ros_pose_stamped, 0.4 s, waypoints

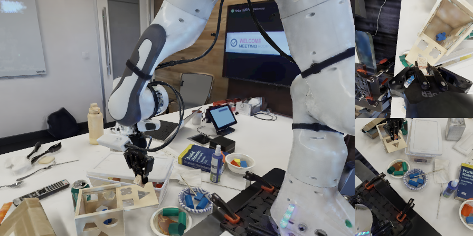R 426 215 192, -19 -2 -98, 98 10 -19, 30. Camera -105 556 632, 69 -65 -33, -68 -74 3
pose: {position: {x: 0.4256, y: 0.2149, z: 0.1923}, orientation: {x: -0.667, y: -0.739, z: 0.074, w: 0.064}}
gripper: {position: 0.0301}

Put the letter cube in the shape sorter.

pose: {position: {x: 0.4614, y: 0.3184, z: 0.1927}, orientation: {x: -0.601, y: -0.775, z: 0.144, w: 0.132}}
gripper: {position: 0.0000}
